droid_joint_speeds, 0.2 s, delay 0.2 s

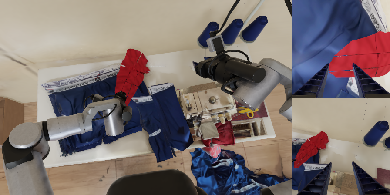R joints -84 -99 68 -117 -84 47 -54, 484 -275 321, 67 21 -71, 26 -97 -4, 49. L joints -77 42 -84 -101 45 70 -61, 439 71 60, 45 3 -89, 79 -48 39, 55. Camera 189 -27 978, 26 -4 -96, -14 -99 0

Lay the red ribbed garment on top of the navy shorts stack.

[0.00, 0.00, 0.00, 0.00, 0.00, 0.00, 0.00, 0.52, -0.02, -0.07, 0.00, 0.09, -0.01, 0.00, 0.02, 0.55]
